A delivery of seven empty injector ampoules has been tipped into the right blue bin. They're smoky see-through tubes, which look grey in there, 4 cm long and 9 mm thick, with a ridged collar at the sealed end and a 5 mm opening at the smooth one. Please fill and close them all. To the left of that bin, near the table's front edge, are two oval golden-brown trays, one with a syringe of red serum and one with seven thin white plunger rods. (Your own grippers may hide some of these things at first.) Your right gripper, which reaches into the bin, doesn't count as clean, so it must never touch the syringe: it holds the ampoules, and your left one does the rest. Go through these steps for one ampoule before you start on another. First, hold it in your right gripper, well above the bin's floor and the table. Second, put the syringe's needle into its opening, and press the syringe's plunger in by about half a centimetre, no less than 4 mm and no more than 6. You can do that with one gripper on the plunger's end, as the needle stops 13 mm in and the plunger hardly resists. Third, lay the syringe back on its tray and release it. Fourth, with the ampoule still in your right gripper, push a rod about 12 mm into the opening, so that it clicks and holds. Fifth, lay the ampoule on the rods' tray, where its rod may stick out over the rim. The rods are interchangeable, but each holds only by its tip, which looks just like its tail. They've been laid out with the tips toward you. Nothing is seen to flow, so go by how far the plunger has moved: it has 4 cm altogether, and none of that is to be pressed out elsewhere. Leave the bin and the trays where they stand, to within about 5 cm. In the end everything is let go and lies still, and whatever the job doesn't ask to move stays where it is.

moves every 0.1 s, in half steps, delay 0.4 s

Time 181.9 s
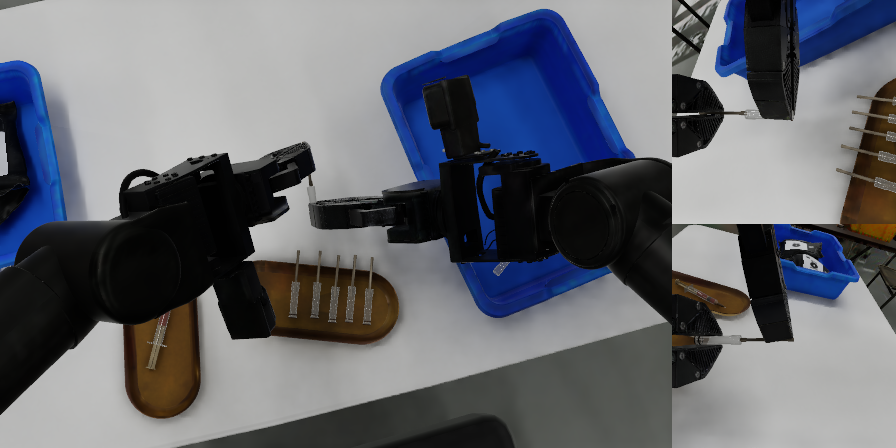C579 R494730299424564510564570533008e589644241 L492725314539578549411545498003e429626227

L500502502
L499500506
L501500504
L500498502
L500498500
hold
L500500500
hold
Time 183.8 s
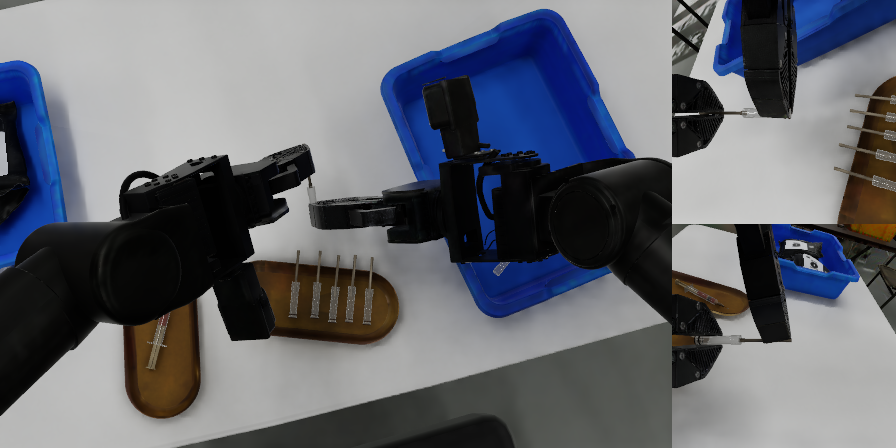C579 R494730299424564510564570533008e589644241 L492725314539578549411545498003e429626226

L503506488
L503506488
L503506488
L502502492
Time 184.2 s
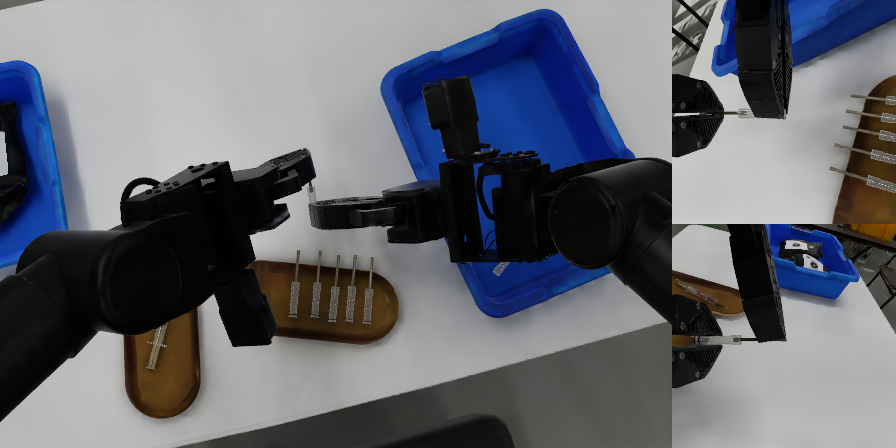C579 R494730299424564510564570533008e589644241 L492725313539578550411545498003e428627225

L501502494
L503504495
L503504495
L503504495
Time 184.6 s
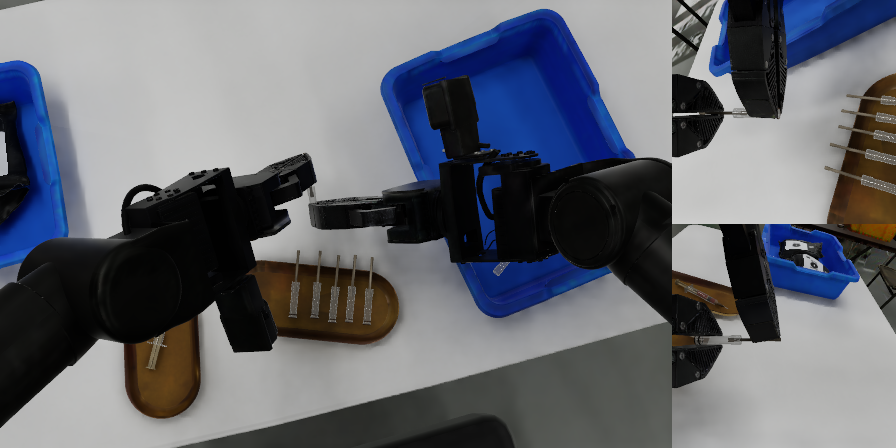C579 R494730299424564510563570533008e589644241 L492726311538578550411545498003e427627225

L503504495
L503502497
L503502497
L501502496500500500525
L501502496500500500525
L498498498500500500520
L493488505502500500508
L482474496498494500500
L474464486495490497500
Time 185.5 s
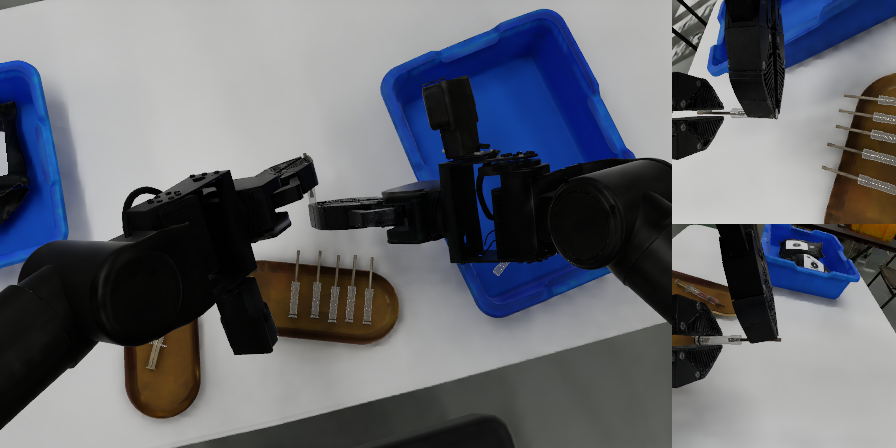C579 R494730299424564510564570533008e589644241 L493726310539578549411545498012e427627224

L461464473480468487500
L449472462467448481500
R489502477506514491493 L443486451458430475500
R478504458512526482493 L439498442453418473500
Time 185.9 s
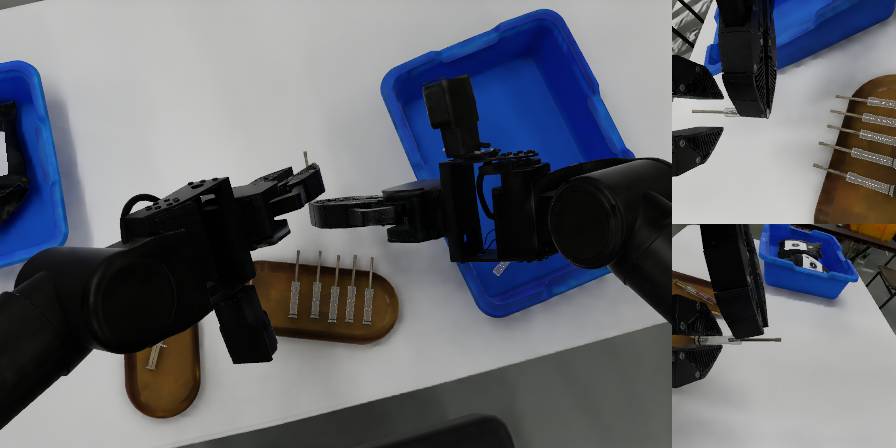C579 R494730299424564510564570533008e590644241 L491723307538579548411546494026e423627221

R455526404497534465493 L439502433452410475500
R445550377482544449493 L441502432452408477500
R430564380470540448493e380542433 L446502429455406480500
R432582389461532453493e355522472 L447502433459406483500e515542442
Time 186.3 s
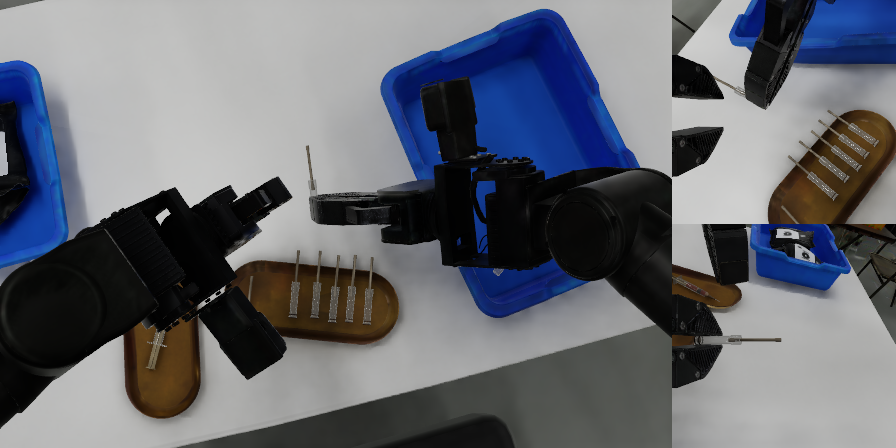C579 R493730299431569522572562531008e588647235 L481720298530587539435549442026e416629212

R451570434473516474493 L452502430462404486500e527546451
R470548479490506492493 L454502431464402488500
R494534499497504495493 L460512432465402492500
R497522497e495494523 L456522437468400495500
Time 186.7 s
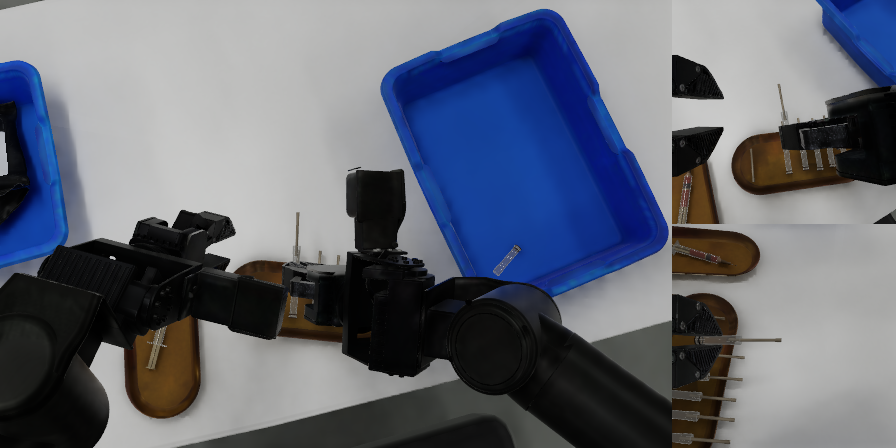C579 R487742281465591524593535503008e578653223 L469720287520594529488531406026e414634201

R494510501e505494526 L460556438474400498500
R505508505 L456586437475400503500
R507506506500498498514 L471604438477418503500
R504504501500498500508 L491616437480430500500e641540494
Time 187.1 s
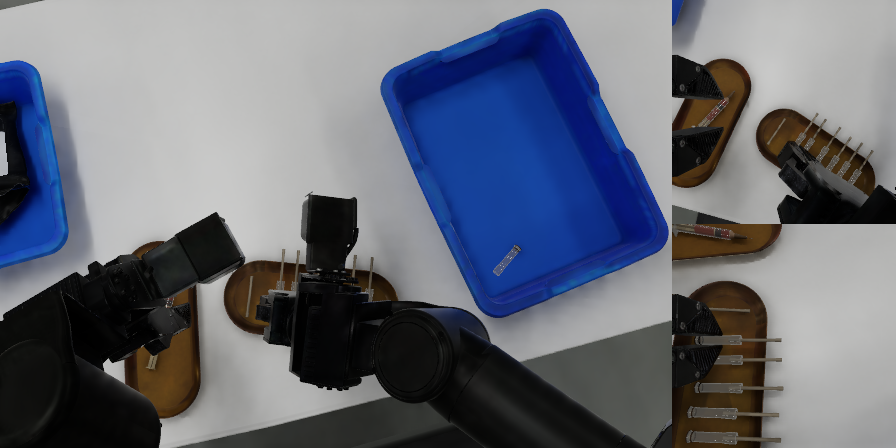C579 R482751275474595517596528495008e564653224 L457722273510598515556507417026e423643195

R504502501500500500505 L499588459488458499500e594520502
Re511496517 L511560480495480497500
Re512494519 L506534493498494498500
R505500507 L503520497
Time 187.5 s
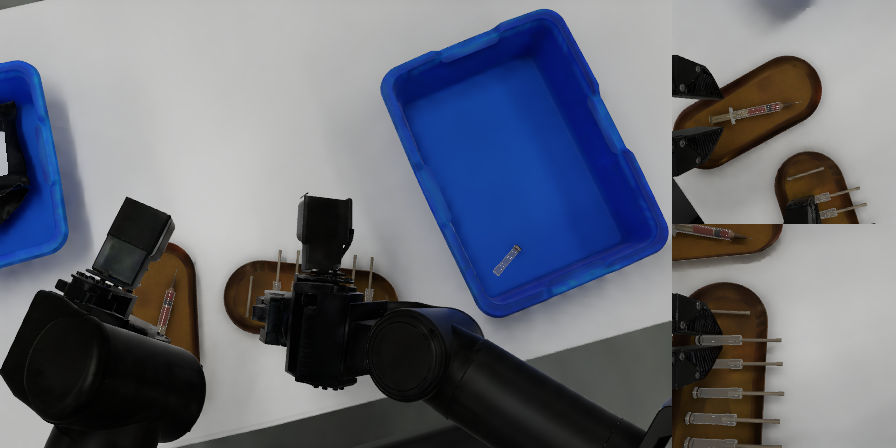C579 R482753275474595517596527495012e565652227 L446738264499600504593502464026e444653193

L498512498
L498506500
R499500496
Re506496511
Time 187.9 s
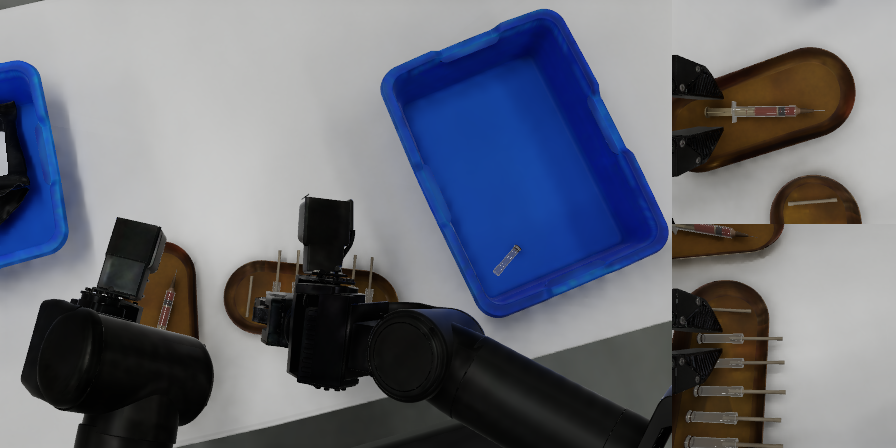C579 R482753275474595517596527496015e566652229 L447749260500600500597500477026e455655194

Re506496511
hold
hold
hold
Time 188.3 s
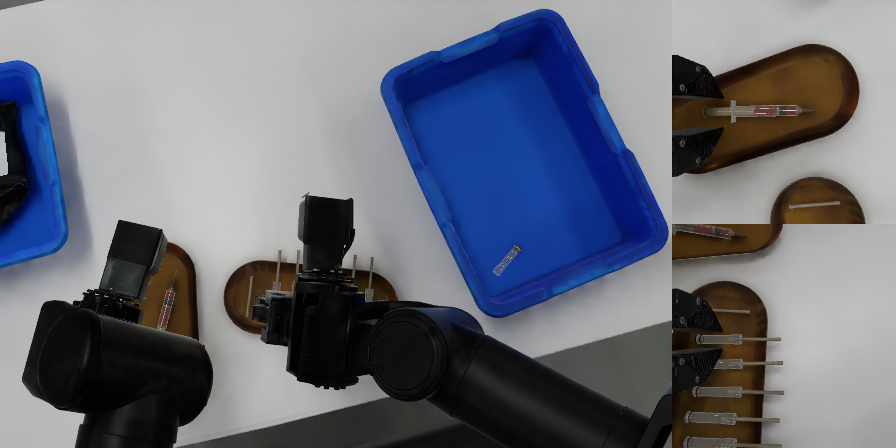C579 R482753275474595517596527495015e566652229 L447750260500600500597500477026e456655194

hold
hold
R500484500 L500502498
R500466500 L500504498500498500500
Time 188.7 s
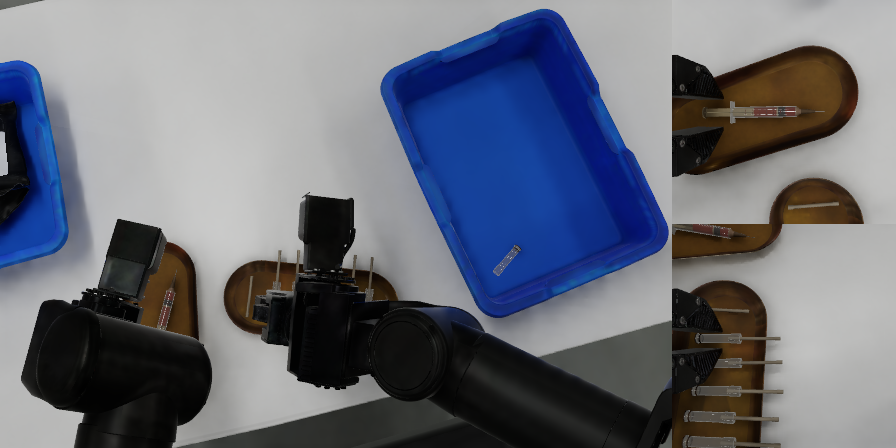C579 R482753275474595517596527495015e566651230 L447750260500600500597500477026e456655194

R504428501502494500500 L500510498500496500500
R513398499504490499500 L501514496
R537398510516468493500 L503516497
R558414515525446489500 L501516496
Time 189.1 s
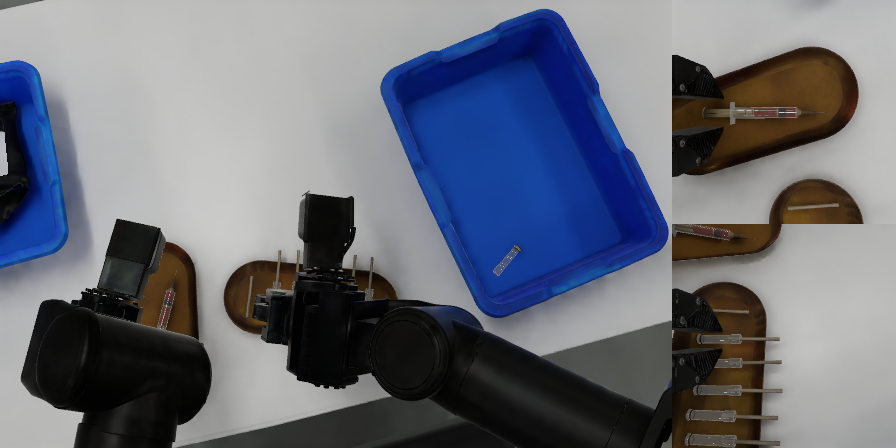C579 R482749276474595517596527495015e569651231 L447750260500600500598500478026e456655194

R588452527533426479500 L500512498
R603478537540412474500 L500506500
R613494537534406468500 Le485498503
R615496535526408465500 Le483498502
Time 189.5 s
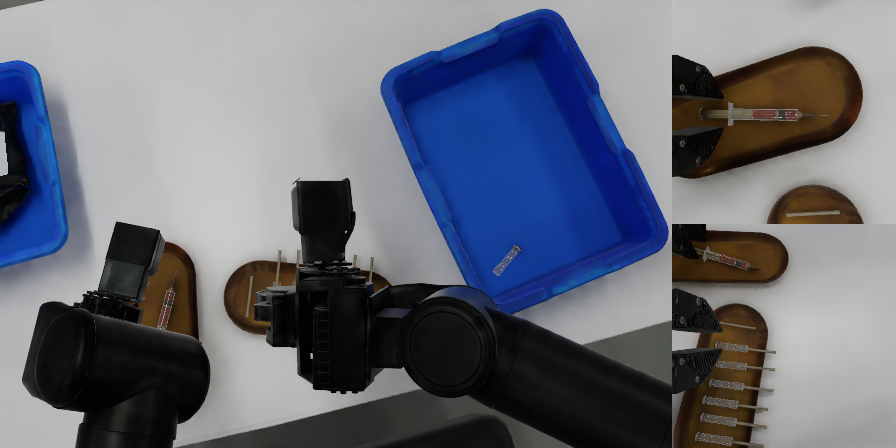C579 R488731275474595520596522519015e581648235 L447753259500600500598500479026e457655195

R609492542522408466500 L489498502
R608492540516406465500 L493498503
R610492540510404465504
R608490540505404466500
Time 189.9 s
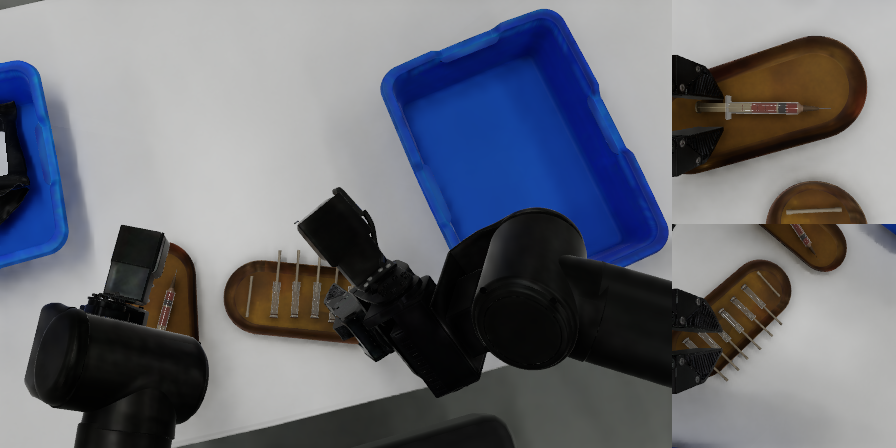C579 R508729280477594525564495577015e595636249 L447754259501600500598499479026e456655195

R612490539497400469500
R614490539488400469500
R611496545485410474500
R604502547482420480500e507450514 Le485498503
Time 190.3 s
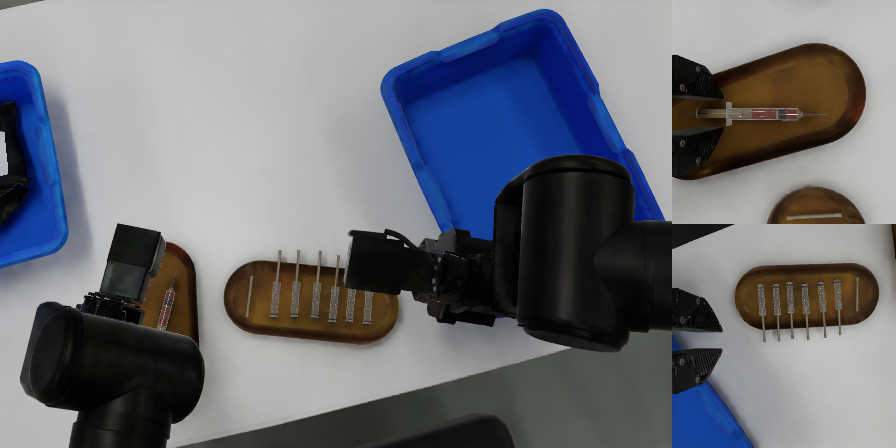C579 R528729285484597517497482598017e601618262 L447754259500600500598500479026e456655195

R576530537487446487500e493498505 Le483498502
R550560523493472492500 L494498501
R521586498495488497500
R508598493 L504502499
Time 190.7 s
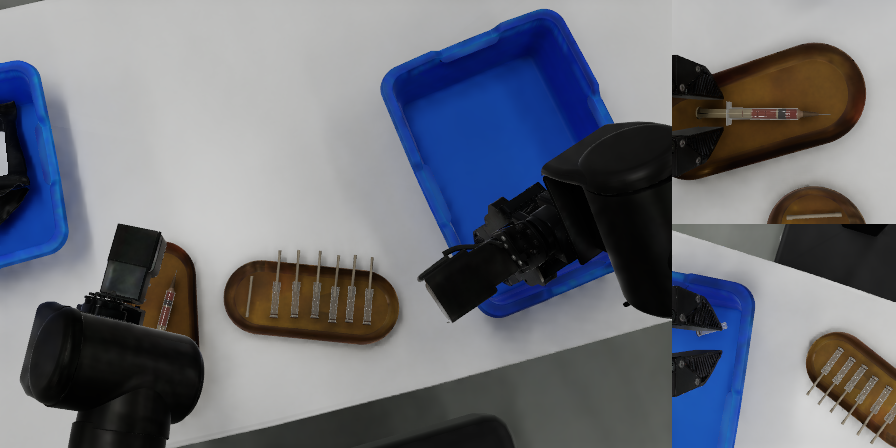C579 R547729289494600496433499574018e602604269 L447754259501600500598499479026e455655195

R502578490 L504502499
R501552488
R499524494
R499510496
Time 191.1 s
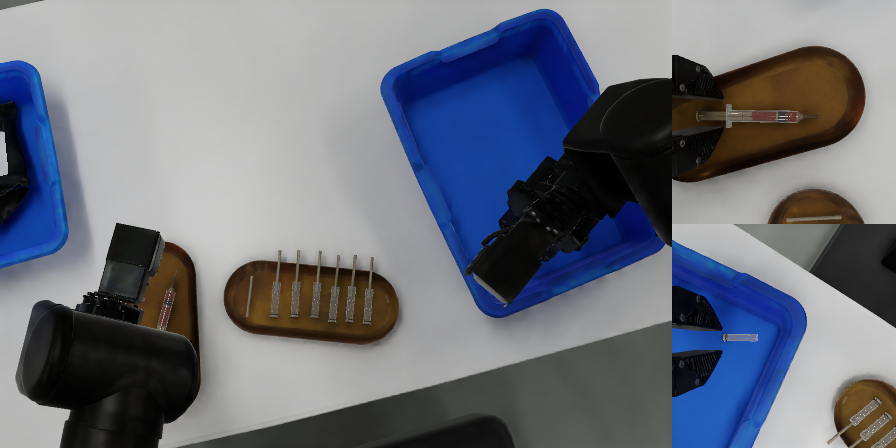C579 R553740294497600493425502566018e598607269 L446754259500600500598500479026e454654195

R497504497
hold
hold
hold
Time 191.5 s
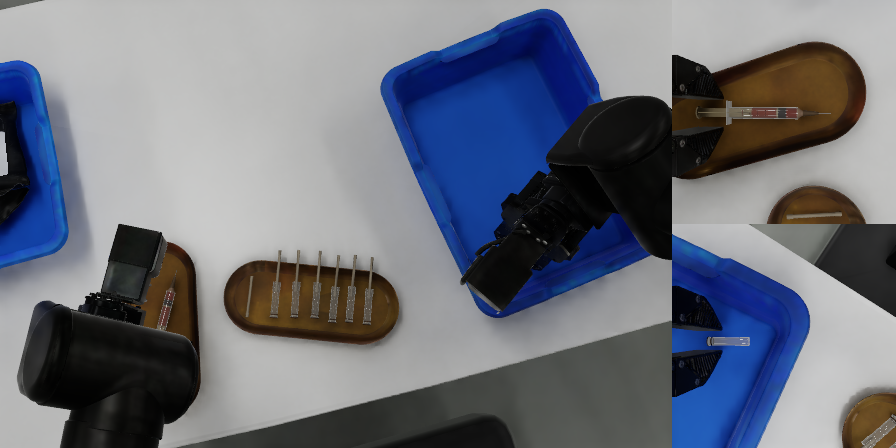C579 R554749292498600492424503565018e593614268 L447754259500600500598500479026e453654195

R498504500
R500506500
R500510500
R498516498
R498518498
R498520498
R500514500
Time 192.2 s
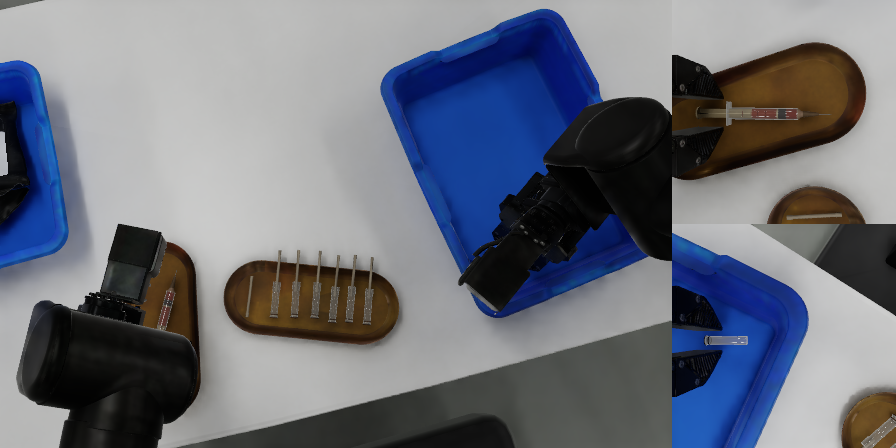C579 R554750292498600492425503565018e592615268 L447754259500600500598500479026e453654195

R500510498
R500504498
Le489498502
R498500500500500500482 L500500500500498500474e489498502
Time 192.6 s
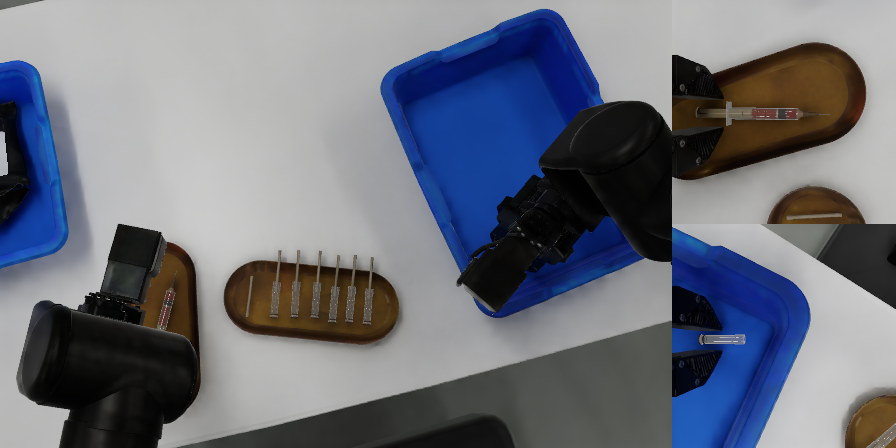C579 R553753292498600492424503565018e590617268 L447754259500600500598500479026e453654195

R498500500500500500482 L496498501500498502474
R498500500500500500488 L502500500500498500482
R500500500500500500493 L504502499500500498491
R500500500500500500493 L502502498500500500491
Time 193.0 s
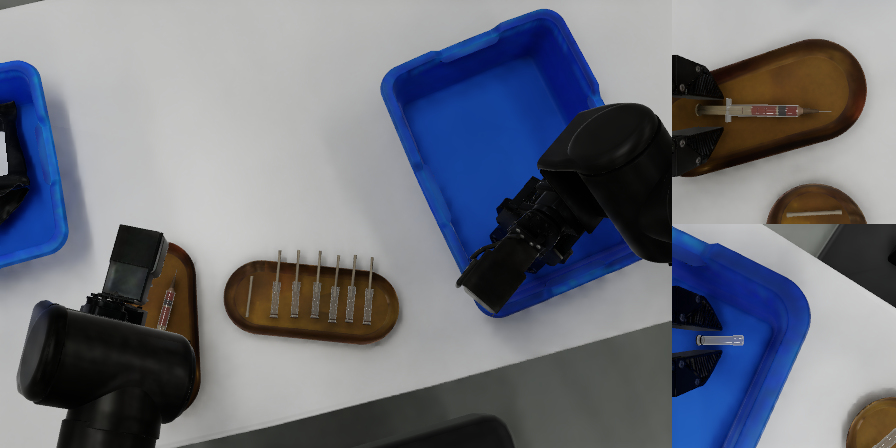C579 R553754292498600492424503565012e589617267 L446754259500600500598500479019e453654195

R500500500500500500493 L498500498500500500491
hold
hold
hold
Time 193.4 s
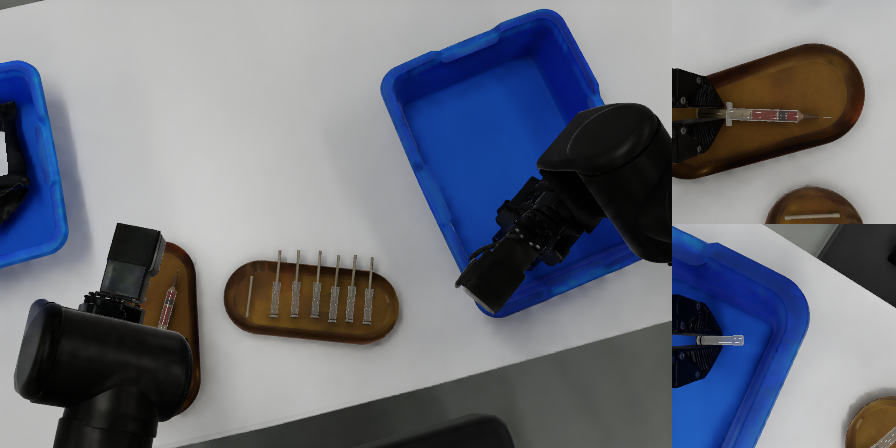C579 R553754292498600492424503565008e589618267 L446754259500600500598500480010e452654195

hold
hold
hold
R500486500
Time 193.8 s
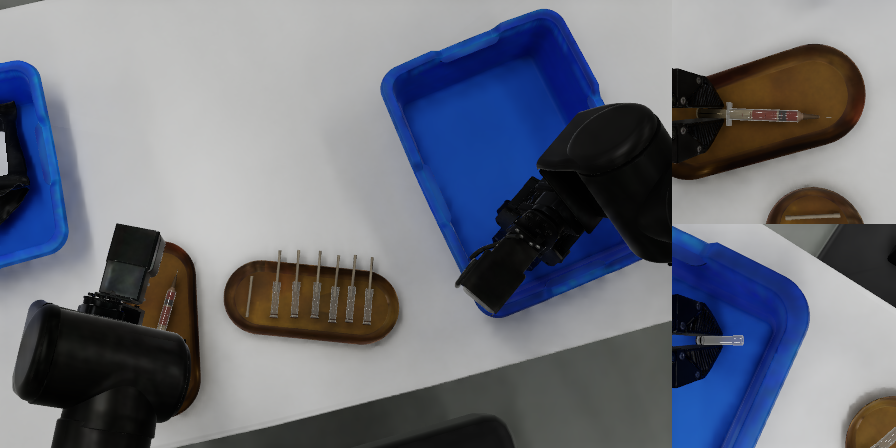C579 R553754292498600492424503565008e590616268 L447754259500600500598500480010e452654195

R500470500
R503430505 L500482500502502500491
R507398508 L500462500504506501491
R484388515509504504493 L501424515511526505491
R467392519519508506493 L501394525517544508491
R424424518534518514493 L505392552514566511491
R393454522546526522493e509526486 L507404573510580512491
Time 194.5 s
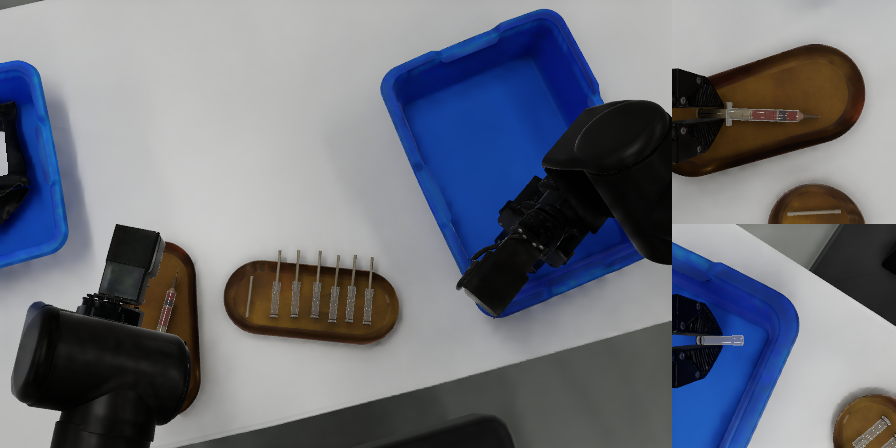C579 R553743290498600491424505565008e595610269 L447750259500600501598500478010e448654193

R368482506551526530493e480574479 L503432601503588513491
R360500494552530534493 L498458612499588514491
R350508486549528537493 L498476604495572511491e484444593
R348512483546526541493 L500482594492554507491e509456580
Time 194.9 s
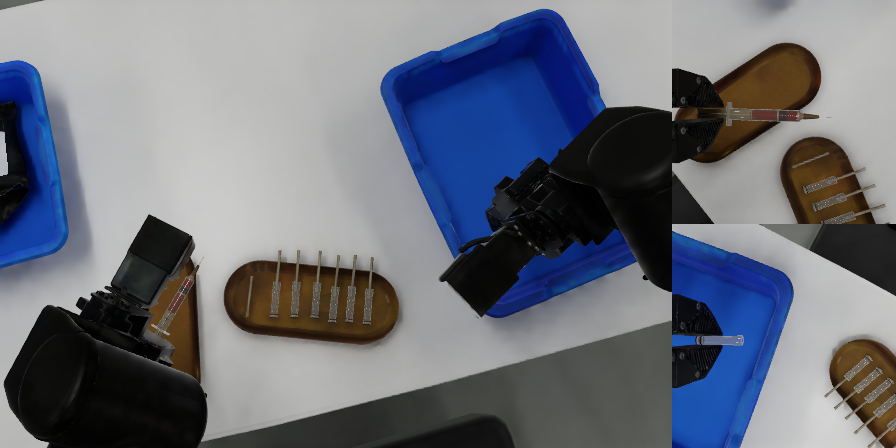C579 R540726298490598518434480573008e601606268 L452732266500600509580506440010e435649195

R368518485542524540493 L511492564493532503491
R385520485537522537493 L514492546496518501491
R424522483523514526493 L517494524498508500491
R450518483511508515493 L517496514
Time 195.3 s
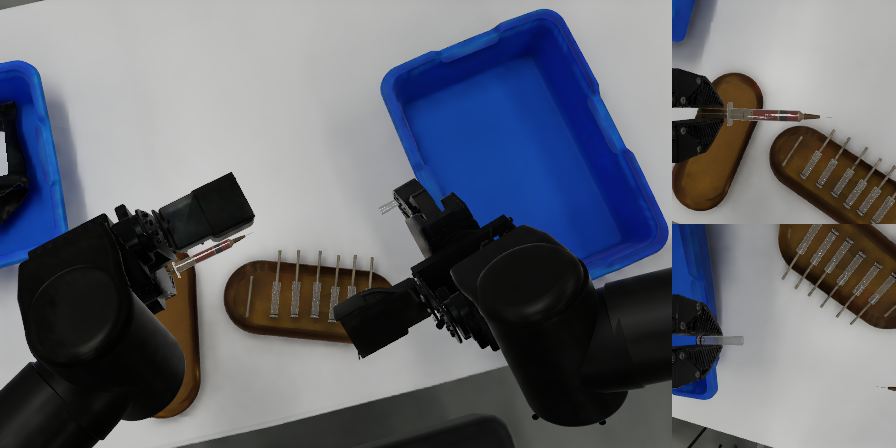C579 R511723304474576559461436566008e591625260 L453728284499600505538505408010e426638211

R482510496505504505493 L513498507
R492504498 L507498506
L503498505
Re502506492 L502498502
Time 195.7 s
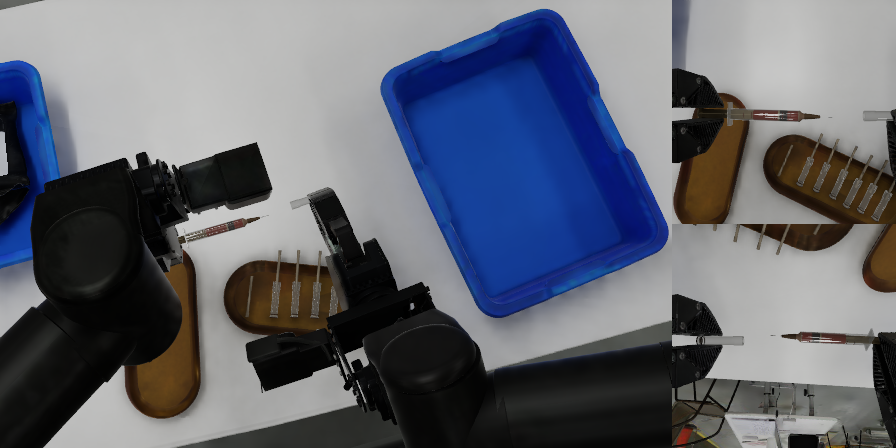C579 R494725303468557576482418554008e579642248 L456727290499600503531503405010e429635218

Re502506492
R503504497
hold
hold
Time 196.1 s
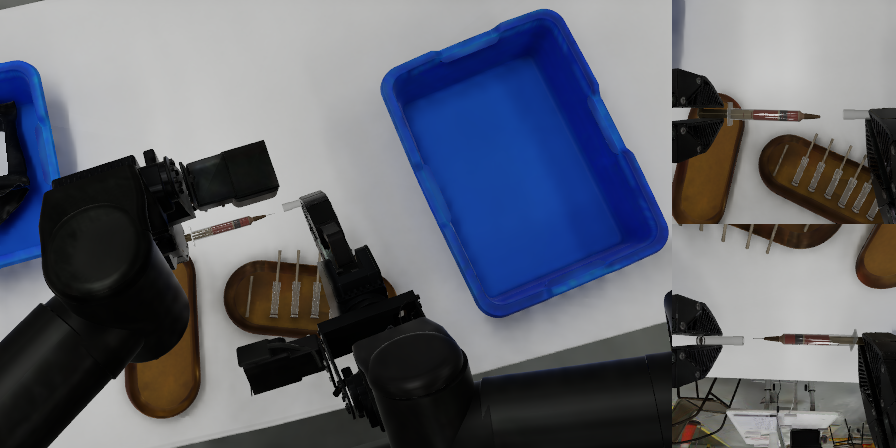C579 R493725303468556577482417553008e578643246 L457727290499600503531503405010e430635218

hold
hold
hold
hold
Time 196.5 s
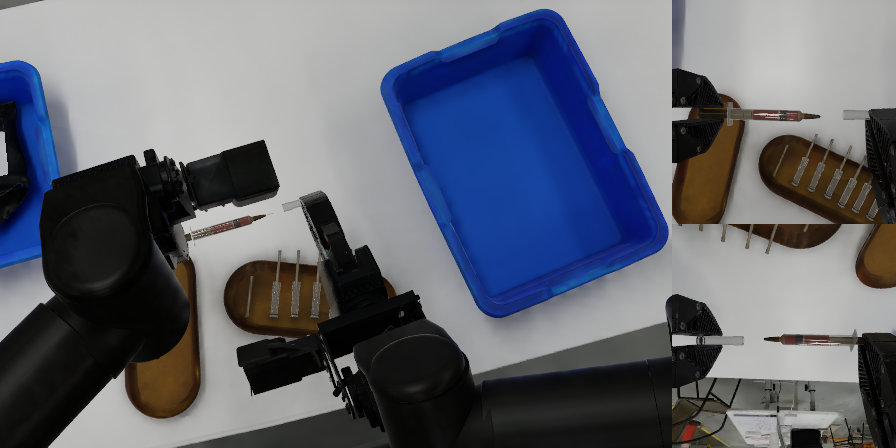C579 R493726302468556576483417553008e578644245 L457726290499600503531503405010e430635218

hold
L505500503
L508498508
L509498506
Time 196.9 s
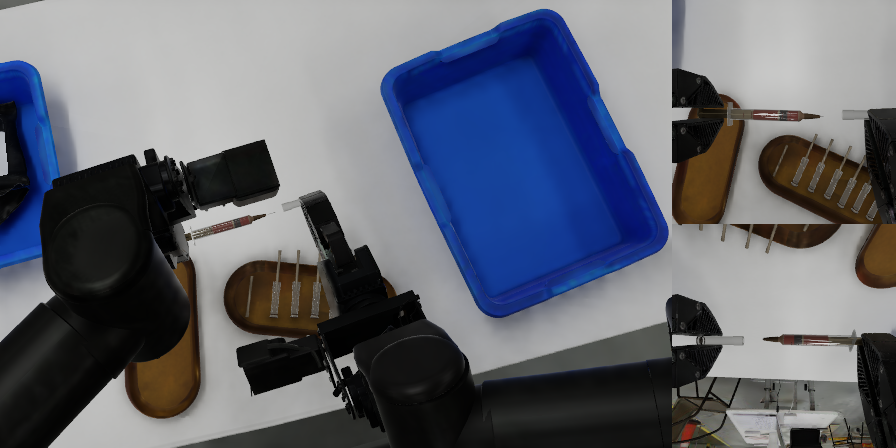C579 R493726302468556576483417553008e578644245 L457726290499600503531503405010e430635218

L505500503
hold
hold
hold
hold
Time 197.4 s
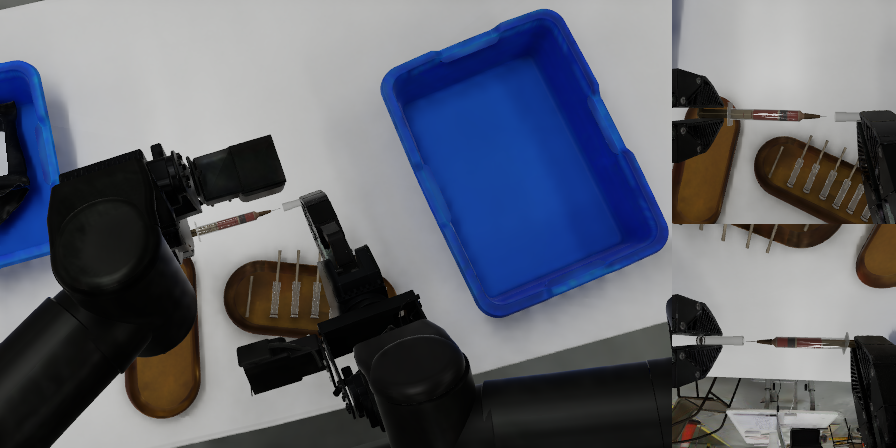C579 R493726302468556576483417553008e578644245 L459726291499600503531503405010e431635219

L502500500
L505500503
L511500505
L517500506
L519500506
L521500509
L517500508
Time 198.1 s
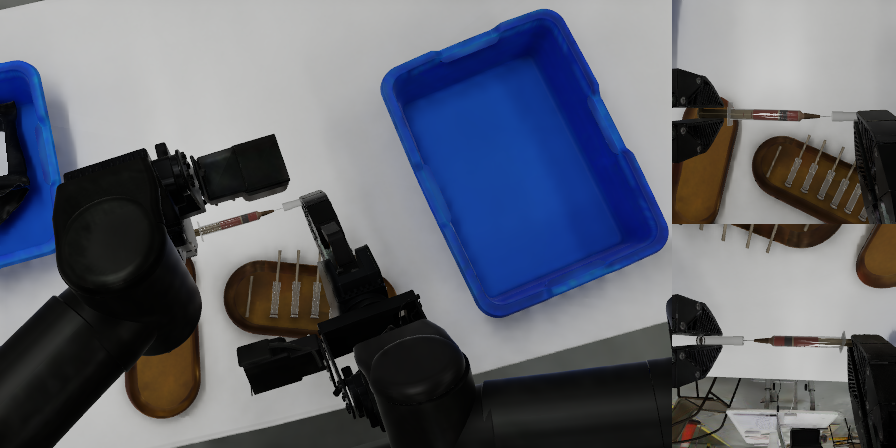C579 R493726302468556576483417553008e578644245 L460726292499600503531503405010e433635220

L515498505
L509498504
L505498503
hold
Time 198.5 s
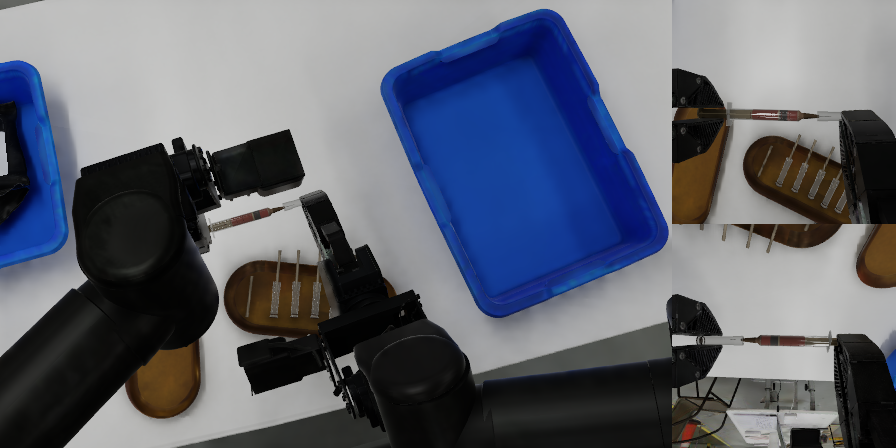C579 R493726303468556576483417553008e578644245 L463726293499600503531503405010e435635221

hold
hold
L498500500
L490500498
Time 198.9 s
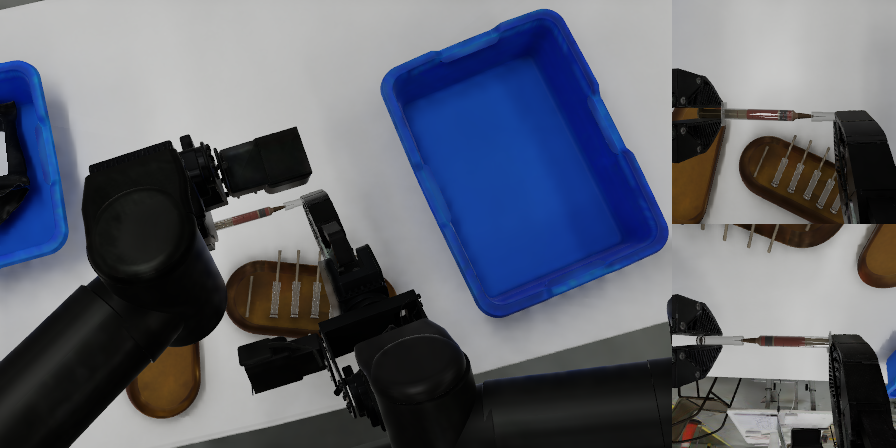C579 R493726303468556576482417553008e578644245 L464726293499600503531503405010e435635221

L477500493
L466500488
L463502480500490500491
L471502471500482500491
L472510441498454498491
L467516417497430497491
R500502500494504509493 L465550388495408495491
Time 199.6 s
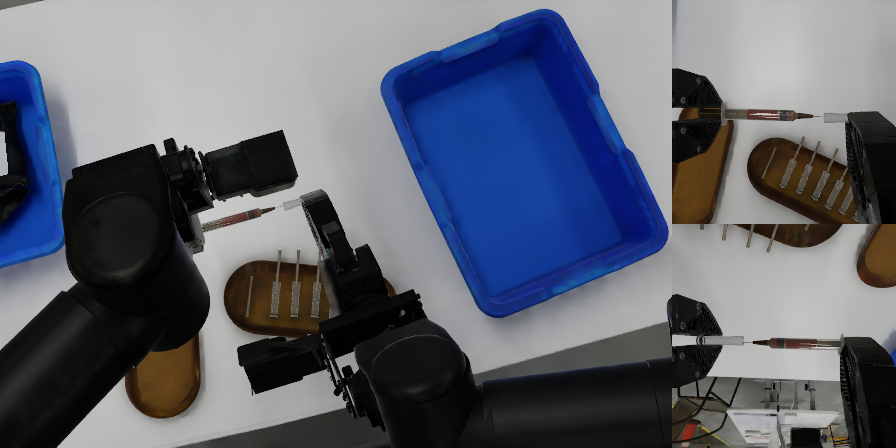C579 R493726303468556576483417553008e578644245 L460726292499600504531504405010e433636220

R500502498488506518493 L466578374495396493491
R511504498471516539493 L480608375492410492491
R515508497455526558493 L489620389492426492491
R524508501440536567493 L502598425493454492491
